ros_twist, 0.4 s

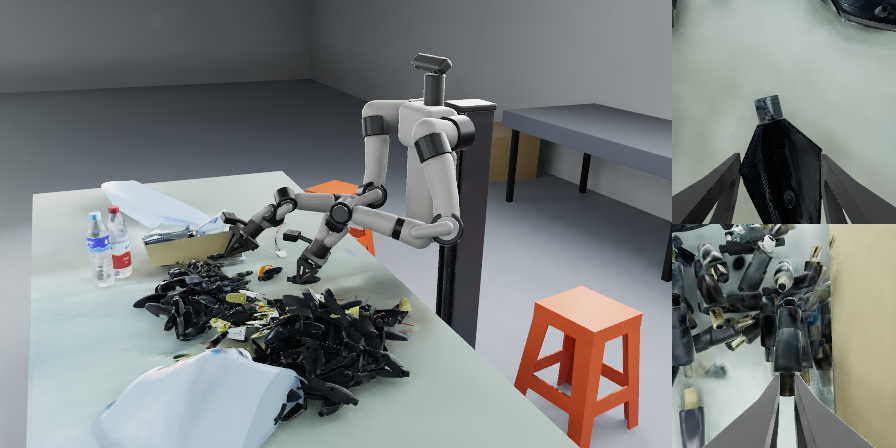R 601 -140 62, 72 -9 -69, 7 -98 20, 9. L 425 79 52, 40 -29 -87, -59 -81 -1, 49. Camera 903 1706 830, -32 -88 -34, -94 34 0

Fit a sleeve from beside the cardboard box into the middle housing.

right_twist: {linear: {x: -0.110, y: 0.040, z: 0.018}, angular: {x: 0.06, y: 0.12, z: 0.66}}
right_gripper: {position: 0.000}
left_twist: {linear: {x: -0.031, y: 0.010, z: 0.019}, angular: {x: 0.21, y: -0.27, z: -0.46}}
left_gripper: {position: 0.006}
